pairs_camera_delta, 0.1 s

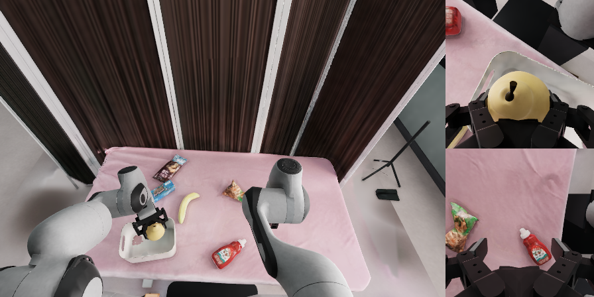R 181 258 905, -2 64 77, -1 77 -64, 85. L -289 359 994, 17 86 48, -85 38 -37, 67. Camera 1155, 1 -65 -76

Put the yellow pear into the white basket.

L: position x=-33 y=+23 z=+12 rotation rx=+2.5 ry=+2.3 rz=+1.8 grip=-40
